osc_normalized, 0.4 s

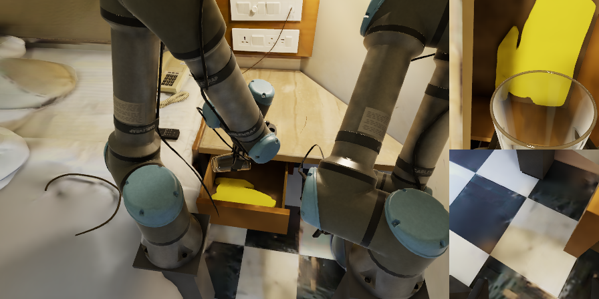R 199 -105 71, -31 40 -86, 86 50 -8, 88. L 333 148 206, -3 27 -96, -99 -14 -1, 61. Camera -328 2 1023, 65 17 -74, 17 -98 -8

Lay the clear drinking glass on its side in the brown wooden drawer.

[0.000, 0.000, 0.000, 0.000, 0.000, 0.000, -1.00, -0.104, -0.016, -0.360, 0.133, 0.015, -0.205, 0.51]
